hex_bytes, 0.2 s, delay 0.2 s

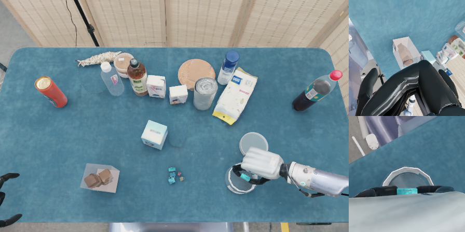R 225 769 86, -27 85 -45, -86 0 51, 28, tips -10 98 111, -24 123 138, -27 79 86, -39 82 70, -56 79 65. L -416 640 24, 55 76 35, -1 -41 91, 97, tips 14 75 133, 26 159 137, 30 80 88, 41 83 68, 58 79 64. Camera 846, 0 93 36, 100 0 0

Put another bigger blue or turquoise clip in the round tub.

7DD80084B7F98117F9B6B800800800800800800800800800800800800800800800800800800800800800008800800800800800800800800800800800800800800800
